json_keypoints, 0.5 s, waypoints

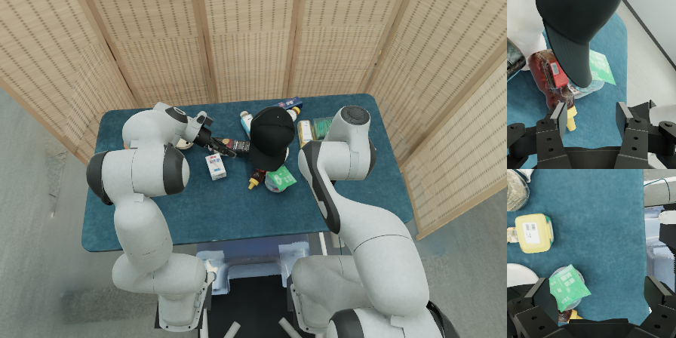R 341 -249 317, 5 0 -100, -100 0 -5, 85. L 485 84 178, -24 -83 -50, -67 -23 70, 45. Camera -124 -7 1225, 46 0 -89, 1 -100 1
{"right": {"points": [334.8, -249.1, 436.7, 392.9, -249.0, 319.3, 288.1, -249.1, 314.4]}, "left": {"points": [513.4, 183.6, 237.7, 462.9, 76.1, 200.9, 506.9, 91.1, 154.8]}}

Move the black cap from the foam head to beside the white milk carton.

{"left": {"points": [517.5, 172.1, 196.4, 471.6, 58.3, 176.1, 510.8, 70.3, 125.4]}}
